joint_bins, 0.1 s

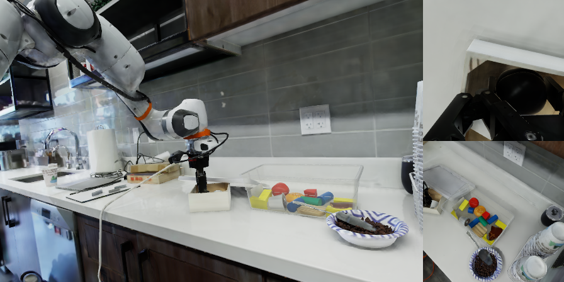R joints 15 32 -14 -103 8 134 46, 653 34 27, 0 0 -100, 74 67 -1, 60. Camera 0 -520 279, 80 60 -6, 59 -80 -10

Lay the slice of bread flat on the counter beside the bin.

128 128 128 128 128 128 128 174
